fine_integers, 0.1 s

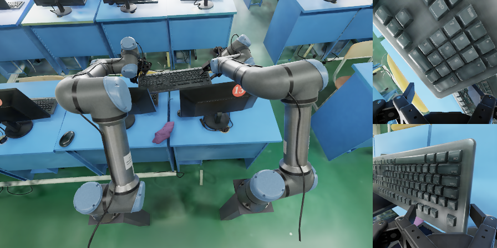R 706 -192 198, -2 63 -77, 12 -77 -63, 88. L 753 224 175, 20 3 -98, -85 50 -16, 88. Camera -163 -34 1091, 51 -2 -86, -6 -100 -2
70610,-19219,19803,-24493,-1583,-300,8760,75283,22364,17460,-14768,25514,-1088,8760

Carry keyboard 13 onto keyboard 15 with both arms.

70470,-12091,20523,-24978,-1457,-414,8754,75674,28413,18257,-14578,25793,-1777,8753
